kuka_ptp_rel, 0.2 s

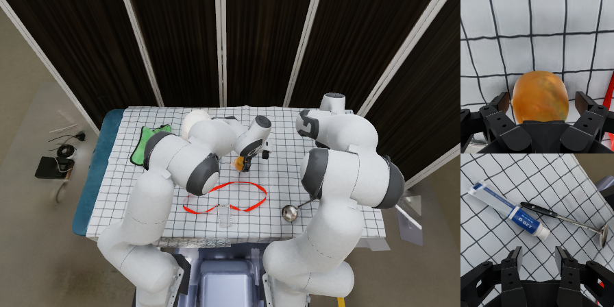R joints -13 15 -1 -121 -9 115 73, 460 -395 141, -38 -6 -92, -75 60 27, 43. L joints -32 36 -2 -108 13 136 2, 508 -65 27, -4 18 -98, -100 0 4, 85. Camera -116 -35 1184, 50 3 -86, 6 -100 0

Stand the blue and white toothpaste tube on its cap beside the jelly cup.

R: PTP_REL {A1 -2.59, A2 -0.29, A3 0.14, A4 -1.34, A5 3.71, A6 2.68, A7 -9.58}
R: GRIP(44.2)
L: PTP_REL {A1 0.02, A2 -3.14, A3 -0.17, A4 -0.75, A5 -0.46, A6 -2.31, A7 0.51}
L: GRIP(85.0)
